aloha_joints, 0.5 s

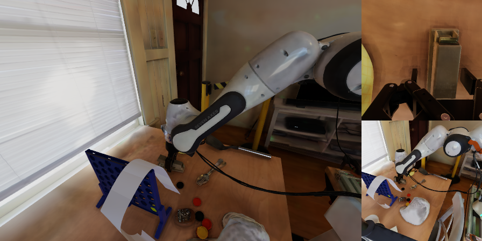R joints 2 54 -3 -82 5 146 -13, 764 5 15, 17 2 -99, -17 99 -1, 67. Camera 471 432 532, 41 -78 -47, -89 -44 -5
[0.038, 0.937, -0.047, -1.430, 0.087, 2.546, -0.224, 0.77]

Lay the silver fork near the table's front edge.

[0.028, 0.839, -0.037, -1.507, 0.079, 2.518, -0.259, 0.75]
